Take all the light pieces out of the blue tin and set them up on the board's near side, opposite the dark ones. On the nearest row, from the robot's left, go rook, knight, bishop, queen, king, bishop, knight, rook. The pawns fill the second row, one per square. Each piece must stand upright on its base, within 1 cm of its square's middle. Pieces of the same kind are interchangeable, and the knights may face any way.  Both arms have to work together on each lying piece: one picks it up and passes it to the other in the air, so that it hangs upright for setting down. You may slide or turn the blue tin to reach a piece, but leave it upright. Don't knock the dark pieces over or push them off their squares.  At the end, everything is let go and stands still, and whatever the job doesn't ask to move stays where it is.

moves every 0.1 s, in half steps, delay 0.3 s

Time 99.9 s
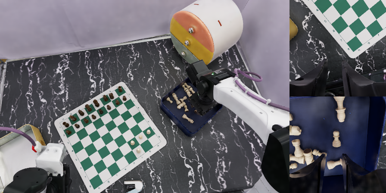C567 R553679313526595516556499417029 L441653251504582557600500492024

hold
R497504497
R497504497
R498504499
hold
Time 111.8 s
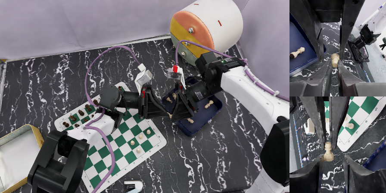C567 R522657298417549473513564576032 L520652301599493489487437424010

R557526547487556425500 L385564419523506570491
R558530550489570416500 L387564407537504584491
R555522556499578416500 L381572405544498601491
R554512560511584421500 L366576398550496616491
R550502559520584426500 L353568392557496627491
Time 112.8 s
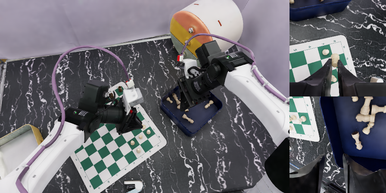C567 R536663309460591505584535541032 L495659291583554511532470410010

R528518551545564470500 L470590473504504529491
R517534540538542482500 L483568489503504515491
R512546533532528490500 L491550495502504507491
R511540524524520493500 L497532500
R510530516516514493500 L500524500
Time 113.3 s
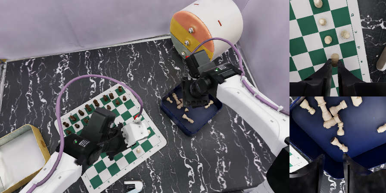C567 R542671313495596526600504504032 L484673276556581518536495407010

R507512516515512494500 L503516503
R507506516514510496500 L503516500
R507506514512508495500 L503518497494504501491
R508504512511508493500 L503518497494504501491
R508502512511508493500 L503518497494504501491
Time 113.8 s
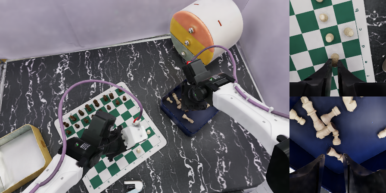C567 R543677313497595530600503500032 L483675277555581519536498407010

R510502510511508493500 L503512497
R508502509509508495500 L504504498
R505500507508506496500 L506496499
R502494507507504498500 L506494499
R501492506 L506496499
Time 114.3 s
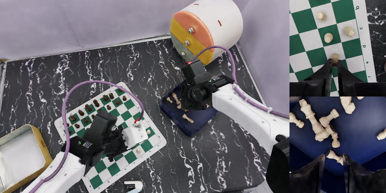C567 R543678314499595532600501498032 L483677276554582517535497406010

R500492503 L503496500
R500492500 L503496500
R498492499 L502496501
R498492499
R498494499
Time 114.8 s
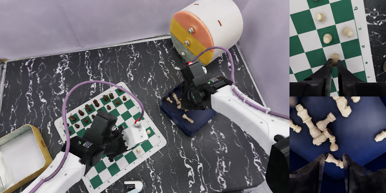C567 R544679315502594535600499496032 L483677276555582516534496406010

R500496497
hold
hold
hold
hold
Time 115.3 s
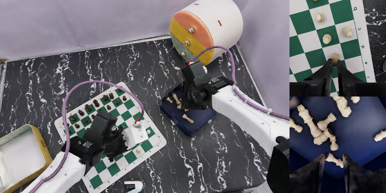C567 R544678315502593536600500496032 L483677276555582516534496406010

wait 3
R498508499499504502500 L499506502502498501491
R497516500499508502500 L499512507503498503491
R498524499497510500500 L499520504
R498530496497510500500 L496526502503498505491
R498526499497508500500 L494524501
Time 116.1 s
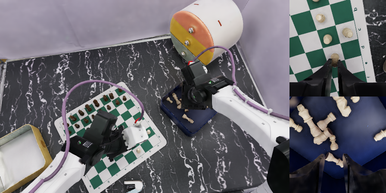C567 R544678315502594535600500495032 L484677276555582516534496406010

R499524502 L491524498
R499518507 L490522497501498506491
R499518507 L488524495499496504491
R499518507 L488522495499496504491
R499518507 L488522495499496504491
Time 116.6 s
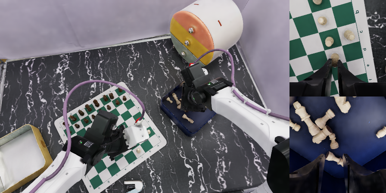C567 R544679314502594534600501491032 L484677277556581517534497406010

R501518506 L491522498
R502516504 L496518502
R502516504 L497514503
R501514506501500498500 L497512500
R499520507 L497508500
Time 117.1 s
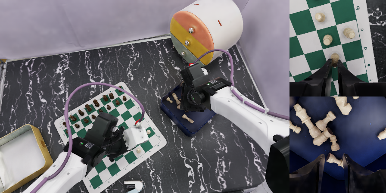C567 R543680314502594534600501491032 L483680276554582517534497406010

R499528507503500500500 L498504499
R502530501 L499502502
R504526495498500499500
R503514497
hold
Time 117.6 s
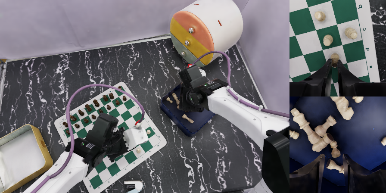C567 R543684315503594534600501490032 L483682277554582518535497406010

hold
hold
hold
hold
R501500498501500498467 L500500500500500500514
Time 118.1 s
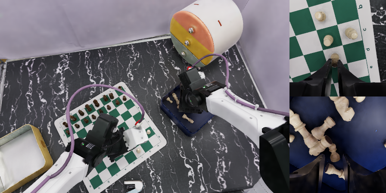C567 R543687315503594534600501490032 L483682277554582518535498406010

R501500498501500498467 L500500500500500500514
R501500498501500498479 L500500500500500500513
R500498500500500500486
R501498498500500500486
R501498498500500500486
hold
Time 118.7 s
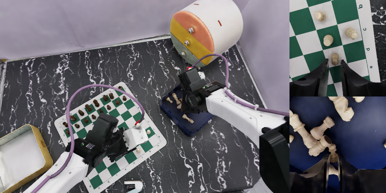C567 R543687315503594534600500490015 L483682277554582518535498406020

R501490498498500499490 L501494498499500502500
R501484496496500499490 L500486497496500502500
R506454489493500496490 L498464496495500503500
R508424484488500495490 L498444496492500504500
R496394489489488504490 L514414514498504490500
R484372497493476512490 L530396530502506476500
R465380489493450531490 L543396533499510460527
R448396478492426545490 L554400532493514445527
R445422466491410552490 L556408538491516438520
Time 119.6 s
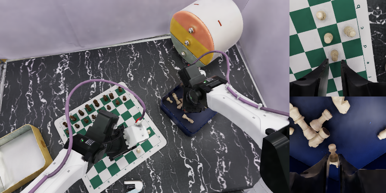C567 R544681314505596529600497491015 L484677277553583515535495406020

R444436462493404559490 L559418541489518434500
R441438462502402564490 L561426542488518433500
R438434465510404570490 L562420548492518431500
R438430465520408573490 L562410554496516429500
R440432463525410577490 L560402557499516429500
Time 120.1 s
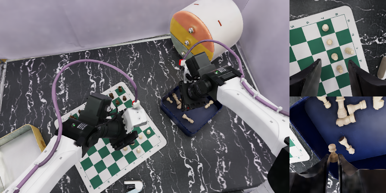C567 R537670310474595518594520529015 L491665285574566510528484405045

R441434462532416581490 L556398558500516430500
R440432466538418586490 L554394560501518429500
R446436471541432583490 L553398562505514434500
R451434475541442580490 L551402560508508439500
R464444481532460562490 L554432542508508455500
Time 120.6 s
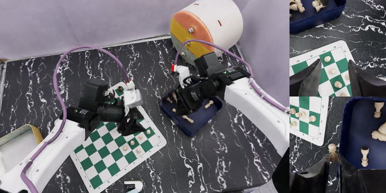C567 R529665304438578501558545568015 L501657295593537503515470406045

R477450484522474546490 L554464519507508469500
R485454493516484534490 L558492499504508483500
R491456495512490526490 L563508490502506491500
R491456498511492522490 L558512486501506496500
R493456499509494520490 L546512491
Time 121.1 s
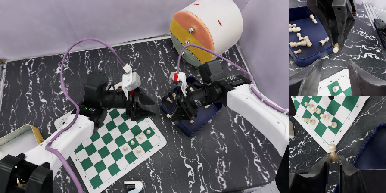C567 R523664299419557491524548584015 L509650305599510503506466406045

R493458499508494519490 L530508498503500500500
R494458498508494519490 L519502502
R494462498507494516490 L506496508
R494472498504496514490 L502492510
R494484498501496508490 L502492510
